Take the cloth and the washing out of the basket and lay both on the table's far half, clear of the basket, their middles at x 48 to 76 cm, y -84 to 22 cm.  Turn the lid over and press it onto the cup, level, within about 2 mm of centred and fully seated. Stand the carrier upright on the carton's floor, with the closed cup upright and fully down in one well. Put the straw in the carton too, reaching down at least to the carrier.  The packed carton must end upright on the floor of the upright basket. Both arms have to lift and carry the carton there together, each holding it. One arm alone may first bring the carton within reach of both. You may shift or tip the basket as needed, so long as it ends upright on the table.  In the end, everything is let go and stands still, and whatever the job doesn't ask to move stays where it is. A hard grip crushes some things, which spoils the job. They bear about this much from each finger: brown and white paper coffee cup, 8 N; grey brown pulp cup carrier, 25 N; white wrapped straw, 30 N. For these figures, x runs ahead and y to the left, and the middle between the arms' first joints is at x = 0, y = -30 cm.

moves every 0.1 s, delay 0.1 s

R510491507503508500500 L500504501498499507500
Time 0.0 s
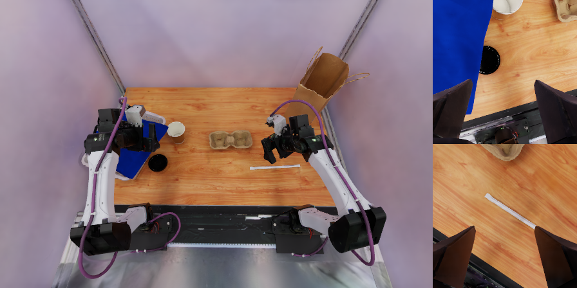C559 R556695358461579548580503559086 L434679361527575561596483478086

R520482514506515500500 L500509502496497514500
R528473521509522500493 L501513503494496520492
R533464527512526500493 L498514504494494523492
R534456531515527500492 L492513505495491525490
R534452533517528500500 L489511506495489526495
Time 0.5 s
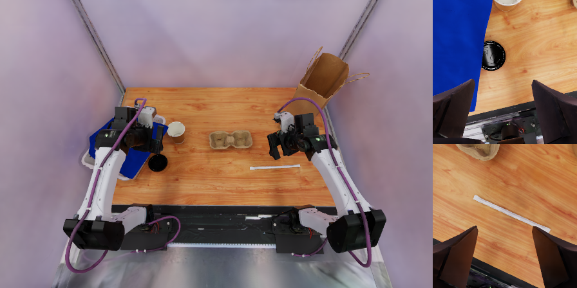C559 R562694361470579553588502547080 L437682361518581556597496475079

R535452533517528500494 L489510506496489527493
R535452532518529500500 L489508506496489527495
R536451533518529500494 L489505506498489528493
R537452534518529500500 L489502507499490527495
R538452534517530500494 L489501507500490528493
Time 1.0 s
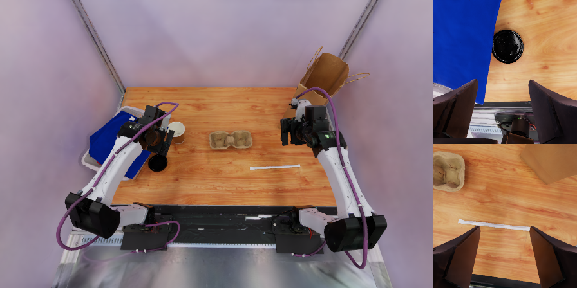C559 R573683369491571569598496518073 L438690361489588547595523478070

R539453534517530500500 L489500507500490527495
R539453533517530500493 L490499507500490528493
R540453532518530500500 L490499506500491528495
R541452531518531499494 L491499506500491528492
R541451530518531499500 L491499505499492528495
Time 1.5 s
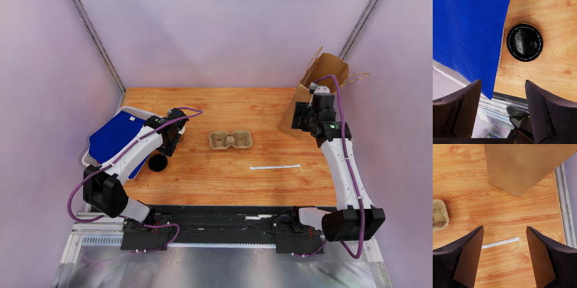C559 R586671380517561577598495482063 L437697363457582538583552480060

R542450530518531499494 L491494504501493521500
R542450528518531499500 L492489503503495514500
R543451527518531499494 L492484501505497509500
R542453525518531498500 L494483502506498506500
R542456527517528498495 L495486502505499505500
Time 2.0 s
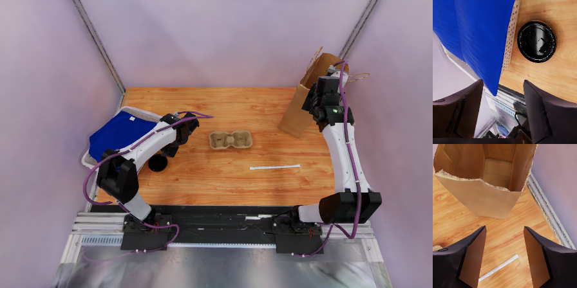C559 R598660390543551574587498451055 L436699364442574533574565482056

R541460527515525498500 L496487502504500504500
R535467522513520499500 L497489502504500504500
R530473520511514499500 L498492501503500502500
R524479518508510499500 L499495500
R522479518508507499500 L499497500
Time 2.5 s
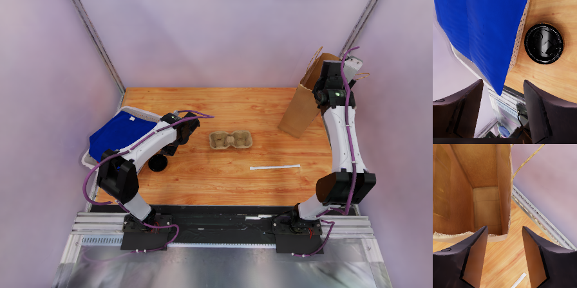C559 R608653399559544568575502434051 L435696365439571535571569485056

R519481518507505498500
R517484514506504498500
R514482513506503498500
R513480512507503499500
R512480512507502499500
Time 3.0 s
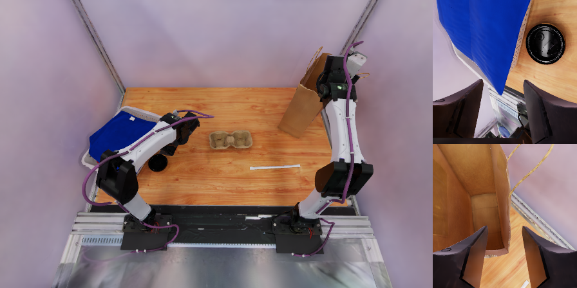C559 R614653405562544565572502430051 L435695365439570536571569486056

R511482511506502499500
R510483511506502499500
R508485510505501499500
R506486507505501499500
R506486504505501499500
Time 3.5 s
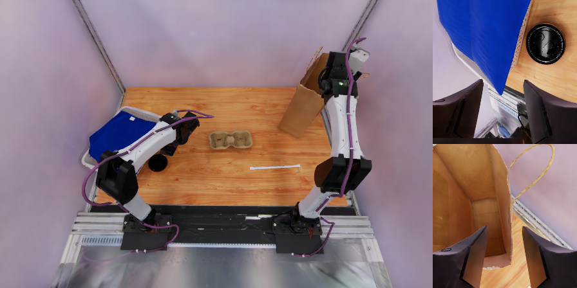C559 R616651408563543565571503429051 L435695365439570536571569486056

R505485503505501499500
R505485503505501499500
R505485503505501499500
R504486503505500499500
R503491503503500499500
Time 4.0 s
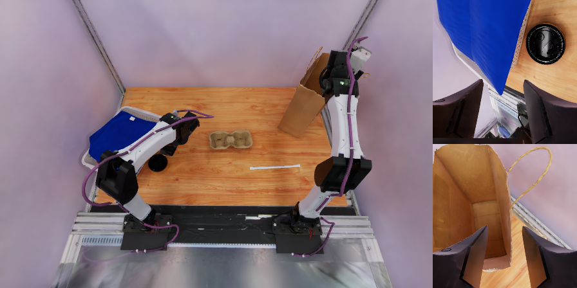C559 R617650408564541565570505429051 L435695365439570536571569486056

R501495502
R500497502
hold
hold
hold
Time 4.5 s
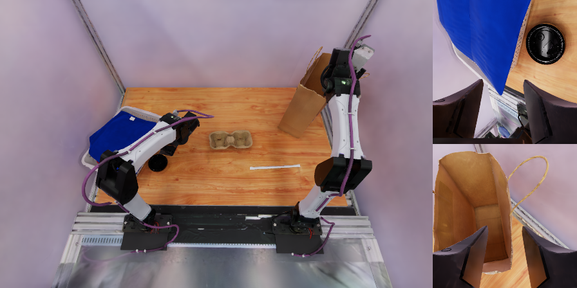C559 R617648409564539566570506429051 L435695365439570536571569486056

hold
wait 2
R504511503 L494513504
R507520505 L487524509
R508524506 L486527509
R507530504 L484528509
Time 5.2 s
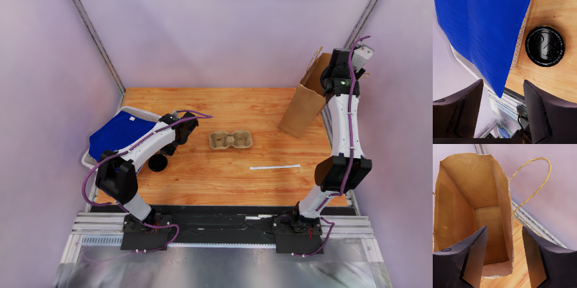C559 R619650410564539567570506429051 L433698366439570536571569485056

R505524502 L488523511
R503521502 L489522511
R502513499 L492517508
R501507497 L493514507
R501505496 L494513505
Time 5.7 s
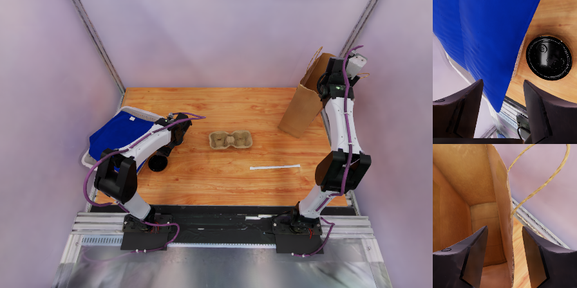C559 R620659412564541566570504429051 L429705369439571535571569485056

R500508494 L493514503
R500507493 L492515502
R500504492 L492514502
R500502492 L493514503
R500502492 L493514502
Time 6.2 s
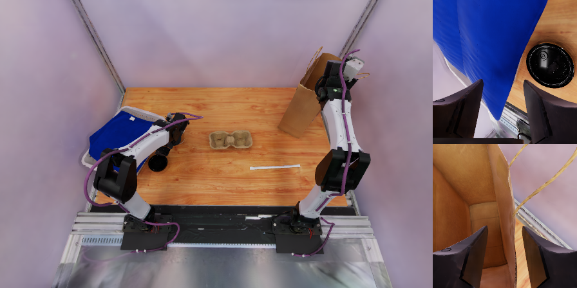C559 R620664414563541566570505429051 L426707371439571536571569485056

R500500491 L495512501
R500498491 L497511500
R500496491502501500460 L498509499498501501460
R500495491502501500460 L498509498498501501460
R500495491502501500460 L498509497498500501460
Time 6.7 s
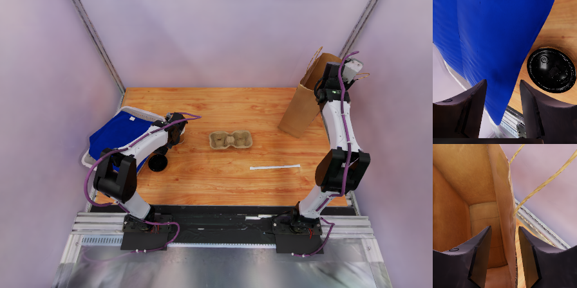C559 R620665414563540566570505429027 L425708372440571537571569485032

R500496492501501500487 L497509496498500502482
R500497495501501500495 L497508496498499502486
R500499498 L497506497498499501489
L498505497498499501489
L498504497498499501489
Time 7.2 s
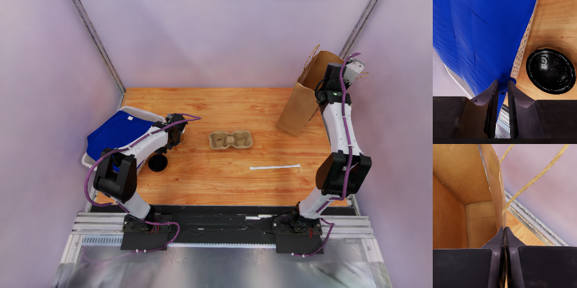C559 R620664412563540566571505429002 L425710372440570538571569485012

L498504497
L499504497
L499503497
L500503497
L500503497
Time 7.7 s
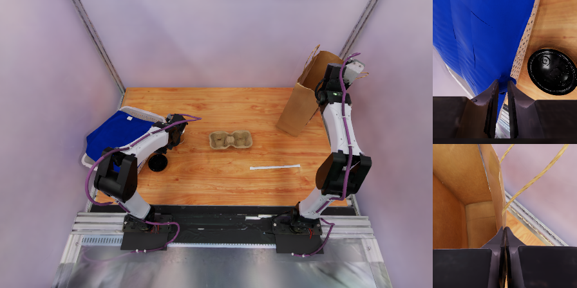C559 R621664411564539566570505429002 L425710372439570537570570485012

L501503497
L501503498
L501503498
L501502499
R500494499 L497488499500500498490
R500487498 L492474500500500497490
R500481496 L489460500500500495490
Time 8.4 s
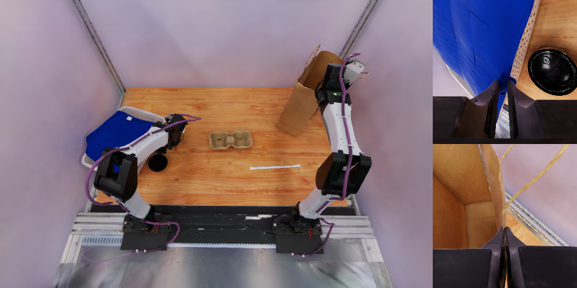C559 R621664411564540566570505429002 L424710372438570536570570485012

R500480497 L492458502502501495490
R503481490501497500499 L490447503504502497490
R506486483500496500499 L489440503505503498490
R508487476499494500499 L486434505505503499490
R506490479499494499499 L488442504505503500490
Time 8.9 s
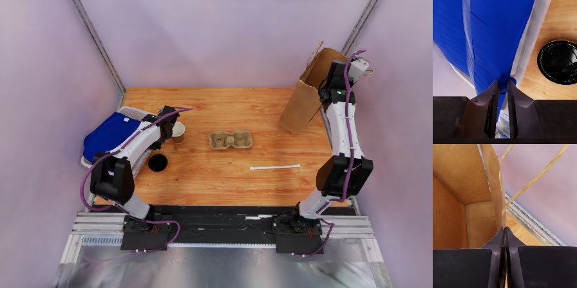C559 R622658408564538566570507429002 L421701372443575533575564485012

R504497476498492499499 L488442503505506501490
R504504474496490500499 L488442502505509501490
R506508471496489500499 L485435503506511501490
R509503466498488500499 L485434505509513502490
R508502463498486499499 L487437506510516503490
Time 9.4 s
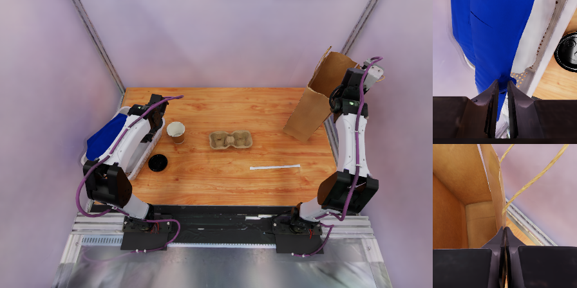C559 R626656396561539569572507431002 L416687372446577534576562482012

R505502469499486499499 L491447507510516504490
R504504471499485499499 L492448509511520505490
R504509472499484499499 L491445512513522506490
R502512479498485499499 L493447514515520505490
R499513489499487499499 L492443515517523506490
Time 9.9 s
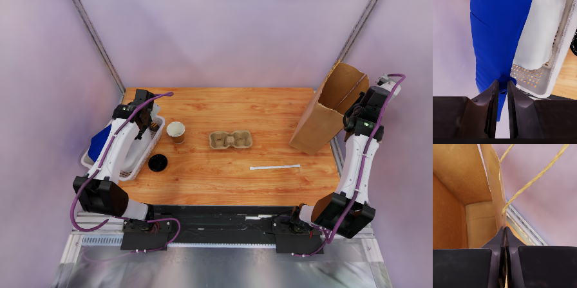C559 R631657379556539573577507437002 L412677371452576543572563470011

R496512500500488499499 L492441517517526507490
R495518506500489499499 L491438519518529508490
R497521506500491499499 L490435520519531509490
R499514507501493499499 L493434524520531510490
R499504507502494498499 L496433527520530511490
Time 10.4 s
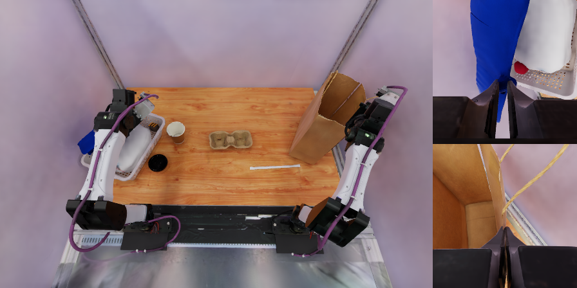C559 R631662375551541576581506442002 L407668372461573557563566459011

R500497508503495498499 L499427535522529514490
R500496507502495498499 L502432531521523512490
R499498506501496498499 L502425535524523515490
R499500506501496499499 L502433530522518513490
R499500505501496499499 L500430536523517516490
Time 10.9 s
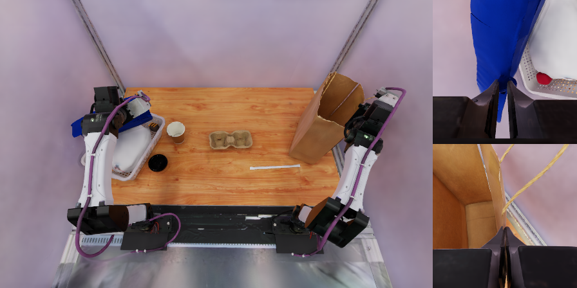C559 R631664376550540577582506444002 L405660378474567569547571448011

R500501504 L500434530522512514490
R500502503 L499427536524513517490
R500503502 L500432528522510514490
R500503501 L499430528523510514490
R500503501 L499426533524510515490
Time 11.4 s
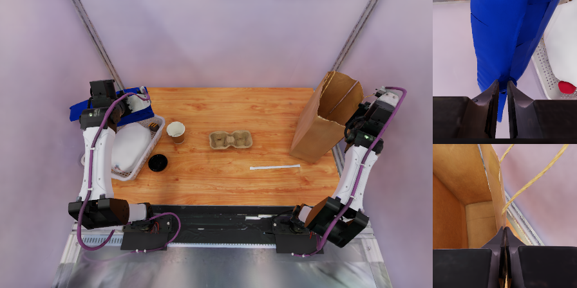C559 R631663377547538579584506447002 L404654386479562576532578446011

R500504501 L499430528523509514490
R501504501 L500425535525510516490
R500503500 L500431526523508513490
L500429525524508513490
L501429532524508513490
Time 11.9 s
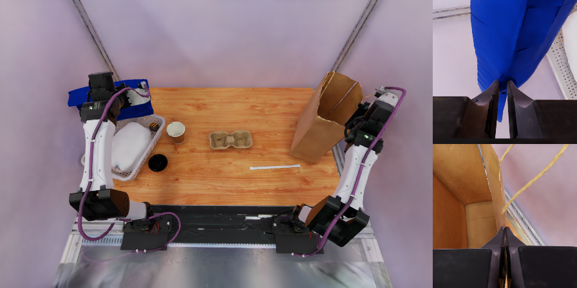C559 R631663377547539579584506447002 L403650395480557580522582447011

L501432527523507511490
L502431536524507511490
L503433538524507511490
L503432531523506510490
L503435536524506510490
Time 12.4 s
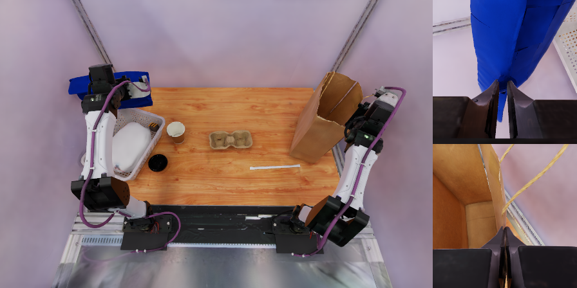C559 R631664377547539579584506447002 L403647403482553583515585449011

L504437539523505508490
L505437548524505508490
L505438538523504507490
L505438524522504507490
L508443522521505507490
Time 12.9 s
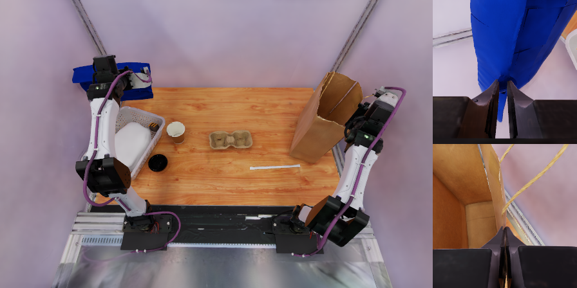C559 R631664377547539579584506447002 L401649418483551585513586451011

L509446530522505507490
L509452538521505507490
L510466539518505506490
L512472535517506506490
L512472531517506506490
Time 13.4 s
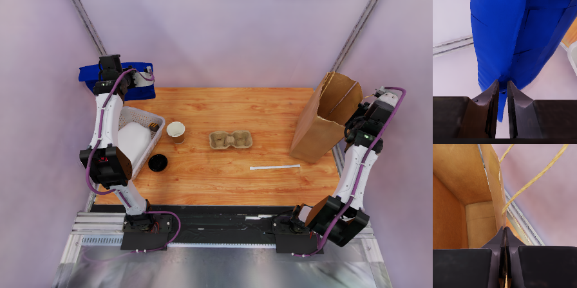C559 R631664377547539579584506447002 L401655426484551584512586450011

L511463524518506506490
L511470526517505505490
L512478529515506505490
L512486532514506505490
L512481528514506505490
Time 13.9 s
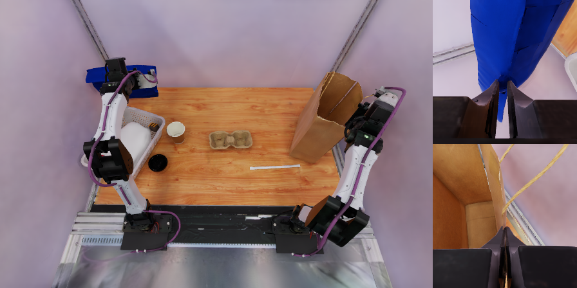C559 R631664377547539579584506447002 L402665433486553584511585448011

L512480530515506505490
L513477534516506505490
L513478539517506506490
L513474535517506506490
L513474536517506506490
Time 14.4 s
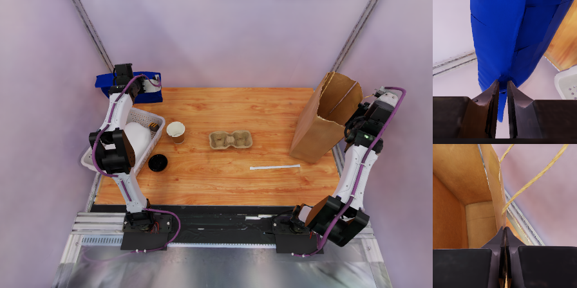C559 R631664377547539579584506447002 L402678439488557581511582444011

L512471538519506505490
L512476543518506505490
L513475538516506505490
L514481538514506504491
L516479537515507504491
